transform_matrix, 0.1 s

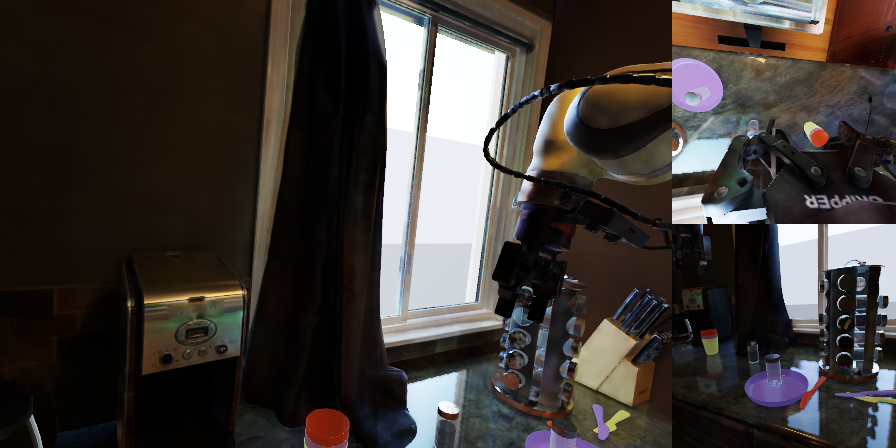R 329 86 355, 2 22 -98, -4 97 22, 88. Camera 32 588 525, 86 -50 -10, -50 -86 8
matrix: -0.999 -0.043 0.018 0.329 -0.038 0.975 0.219 0.086 -0.027 0.218 -0.975 0.355; gripper: 0.088

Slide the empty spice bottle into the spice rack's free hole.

matrix: -0.996 -0.088 0.013 0.334 -0.084 0.979 0.188 0.039 -0.030 0.186 -0.982 0.341
